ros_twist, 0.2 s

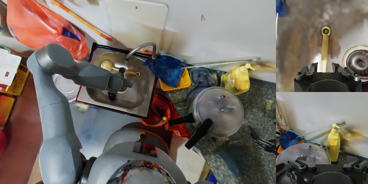R 303 -454 310, 77 29 -56, 37 -93 2, 103. L 507 212 -71, 51 2 -86, -86 1 -51, 39. Camera 150 30 1061, 21 5 -98, 23 -97 0

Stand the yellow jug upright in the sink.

right_twist: {linear: {x: 0.000, y: 0.000, z: 0.000}, angular: {x: 0.00, y: 0.00, z: 0.00}}
right_gripper: {position: 0.103}
left_twist: {linear: {x: -0.062, y: 0.050, z: 0.167}, angular: {x: -0.43, y: 0.16, z: 0.21}}
left_gripper: {position: 0.040}
